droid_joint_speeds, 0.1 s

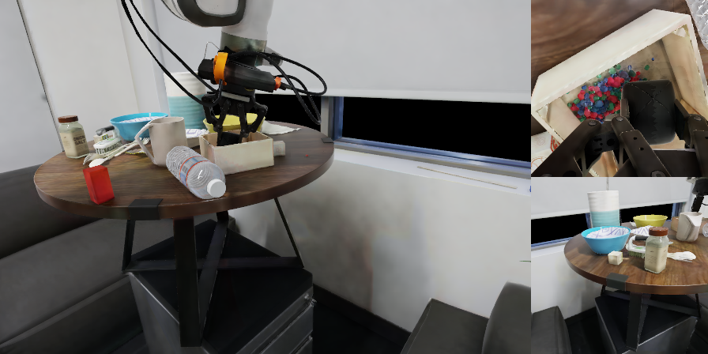R joints -16 10 -5 -108 15 111 -60, 554 -156 55, -1 27 -96, -54 81 23, 42. Camera 75 -612 221, 74 56 -37, 59 -81 -4

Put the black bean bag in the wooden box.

[0.00, -0.01, 0.00, 0.00, -0.02, -0.02, 0.04, 0.98]
